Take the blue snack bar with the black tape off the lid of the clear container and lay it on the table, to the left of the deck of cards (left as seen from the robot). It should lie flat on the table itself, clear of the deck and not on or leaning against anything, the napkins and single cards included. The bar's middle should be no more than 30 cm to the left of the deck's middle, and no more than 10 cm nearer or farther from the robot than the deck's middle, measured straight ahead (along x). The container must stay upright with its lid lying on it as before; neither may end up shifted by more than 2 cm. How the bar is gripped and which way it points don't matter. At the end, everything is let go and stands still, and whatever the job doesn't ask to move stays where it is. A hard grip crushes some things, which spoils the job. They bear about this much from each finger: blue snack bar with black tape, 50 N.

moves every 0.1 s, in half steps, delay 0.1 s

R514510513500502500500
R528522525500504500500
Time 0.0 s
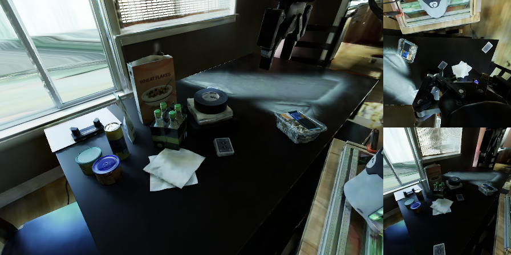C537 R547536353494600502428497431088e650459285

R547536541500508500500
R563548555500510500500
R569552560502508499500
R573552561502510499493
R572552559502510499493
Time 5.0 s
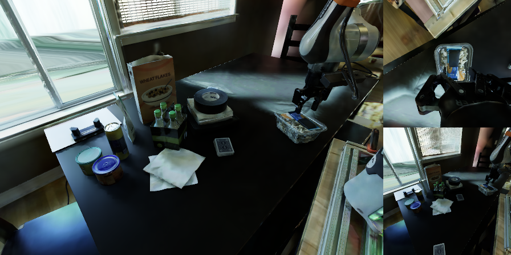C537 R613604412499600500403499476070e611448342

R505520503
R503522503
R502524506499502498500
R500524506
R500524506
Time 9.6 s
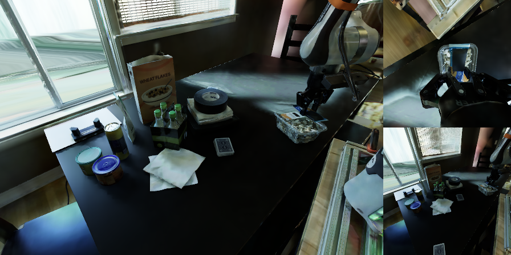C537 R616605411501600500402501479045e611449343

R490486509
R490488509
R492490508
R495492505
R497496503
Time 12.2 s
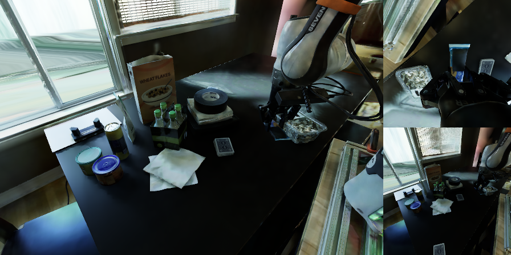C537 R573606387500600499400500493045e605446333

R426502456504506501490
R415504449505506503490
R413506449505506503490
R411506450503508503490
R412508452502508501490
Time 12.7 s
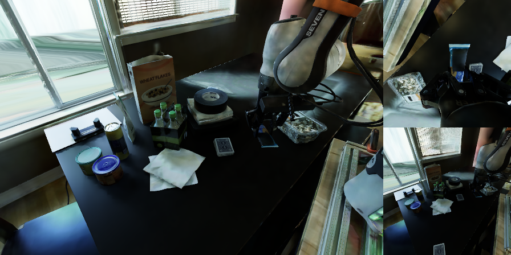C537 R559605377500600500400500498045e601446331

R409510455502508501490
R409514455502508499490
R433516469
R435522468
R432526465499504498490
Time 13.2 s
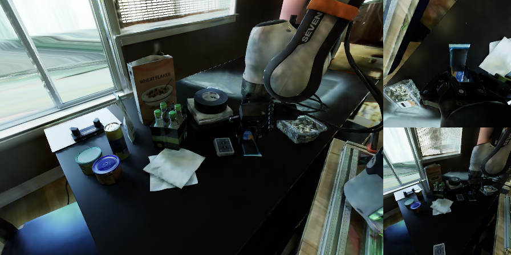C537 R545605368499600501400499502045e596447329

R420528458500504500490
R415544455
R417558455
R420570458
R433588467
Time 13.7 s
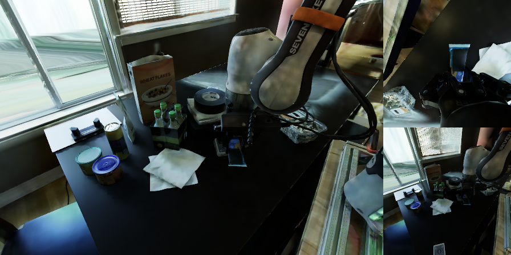C537 R533608361499600501400499505045e588450330

R445596476
R460598484
R473578491
R481568497
R483558499
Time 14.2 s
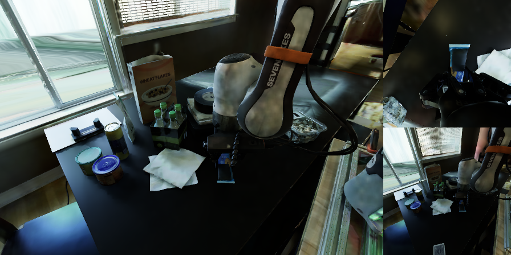C537 R526620357500600500400500505045e574457335

R485554500
R489550499
R491546498
R493542498
R493536498
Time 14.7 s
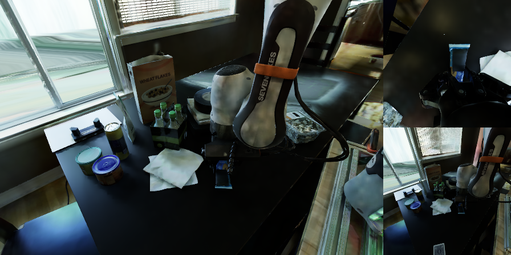C537 R525627357500600500400500505045e568462337

R493534498
R493532498
R495530497
R495530497
R497526497
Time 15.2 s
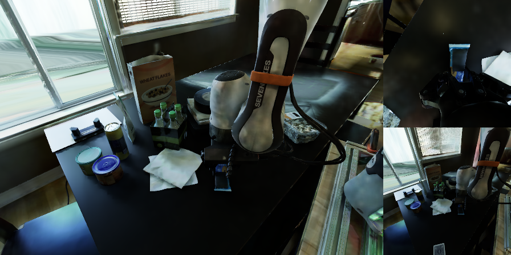C537 R524630357500600500400500505045e565464338

R497522497
R497520497
R495518497
R495516497
R497516497
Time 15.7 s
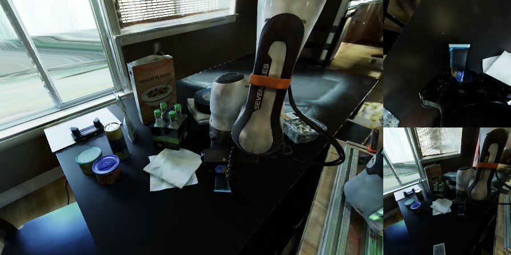C537 R524631357500600500400500505045e564465339

R499512498
R500506500
hold
hold
hold
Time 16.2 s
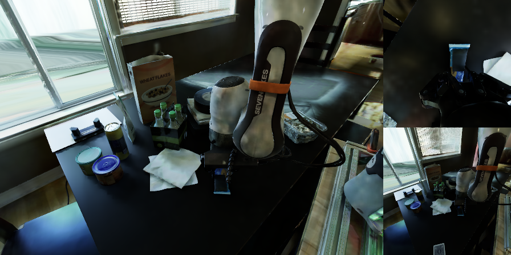C537 R524633357499600501400499504045e562467339

hold
R502500499499502498525
R502500499499502498525
R502500499499502498525
R502500499499500498518
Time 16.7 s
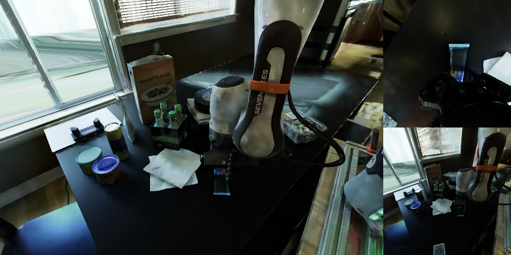C537 R524633357499600501400499505056e562467339

R502498499499500498510
R501498498
hold
hold
hold
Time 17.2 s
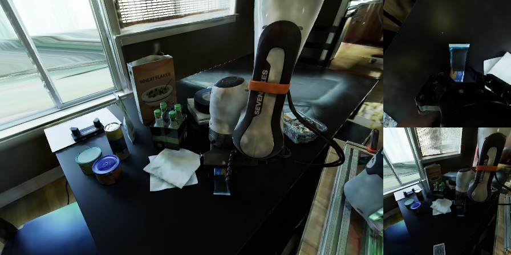C537 R524633357500600501400500505070e562467339

hold
hold
hold
hold
R500476500
R500456500
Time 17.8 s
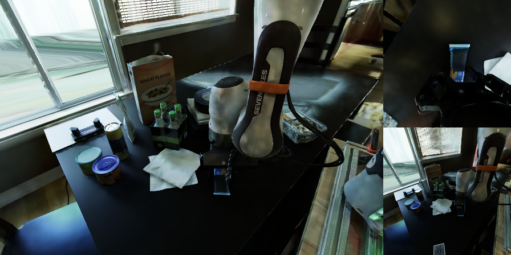C537 R524633357500600501400500505070e564465338

R500416500
R502382499
R505354496
R512338492
R516334491
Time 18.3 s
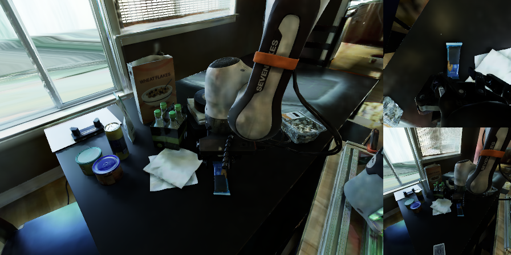C537 R522616358502600501400501505070e576456333

R520334488
R519340486
R517344487
R515362486
R513378486498500507500
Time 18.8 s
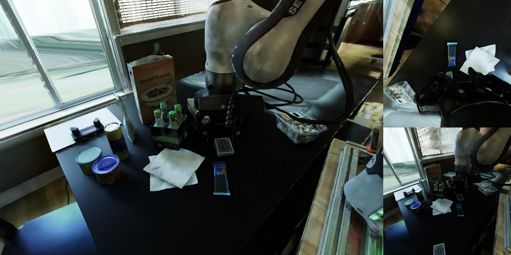C537 R522590358502600501400502505070e598446323

R511422487497498505500
R507458488
R505488488
R503502489
R502506491
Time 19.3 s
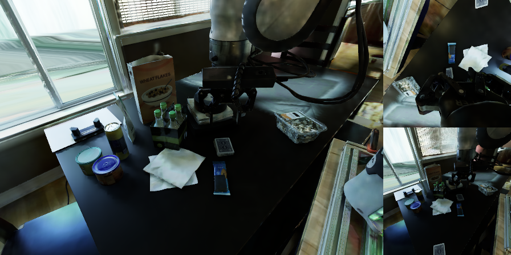C537 R524577358501600502400501506070e611444317

R500504492
R498502494
R497500497
hold
R497500505
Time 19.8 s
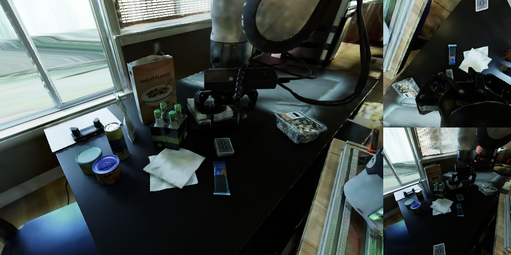C537 R524578356501600500400501505070e611444317

R500500506
R500500506
hold
hold
hold
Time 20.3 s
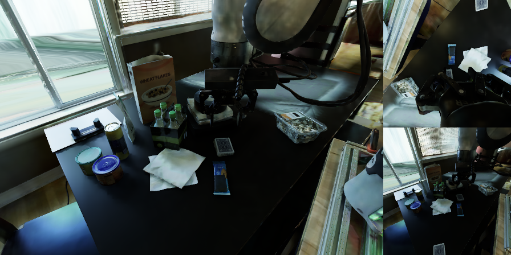C537 R524578357500600500400500504070e611444317

hold
hold
hold
hold
hold
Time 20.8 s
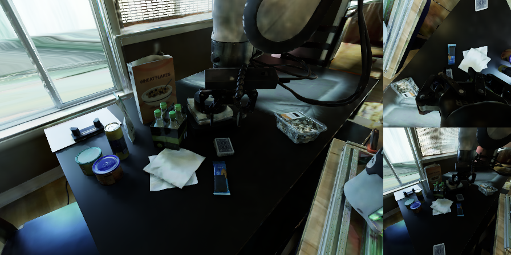C537 R524578357500600500400500504070e611444317

hold
hold
hold
hold
hold
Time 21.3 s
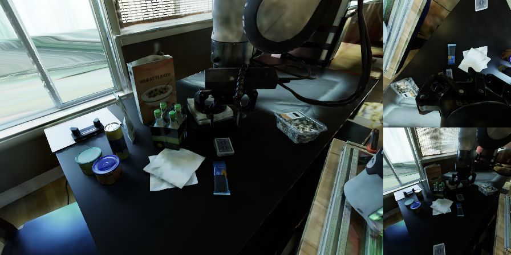C537 R524578357500600500400500504070e611444317

hold
hold
hold
hold
hold
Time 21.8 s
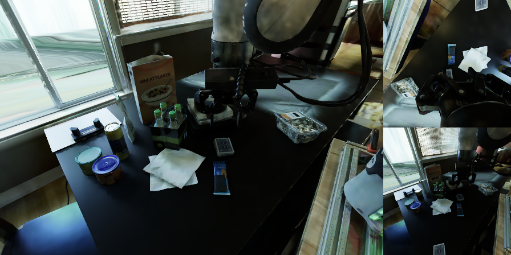C537 R524578357500600500400500504070e611444317

done
